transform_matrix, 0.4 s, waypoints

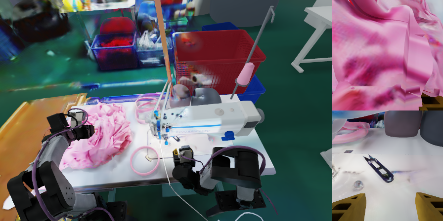R 241 -76 150, 98 3 -21, 4 -100 2, 47. L 367 409 228, 68 -7 -73, -4 -100 6, 37. Camera -91 11 907, 62 -3 -78, -8 -100 -3
right matrix: 0.208 0.040 0.977 0.241 0.027 -0.999 0.035 -0.076 0.978 0.019 -0.209 0.150; gripper: 0.047
left matrix: 0.733 -0.045 0.679 0.367 0.006 -0.997 -0.072 0.409 0.680 0.057 -0.731 0.228; gripper: 0.037

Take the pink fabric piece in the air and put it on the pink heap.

right matrix: 0.217 0.037 0.975 0.240 0.029 -0.999 0.031 -0.076 0.976 0.022 -0.218 0.149; gripper: 0.046
left matrix: 0.712 0.145 0.687 0.405 0.108 -0.989 0.098 0.446 0.694 0.004 -0.720 0.218; gripper: 0.000
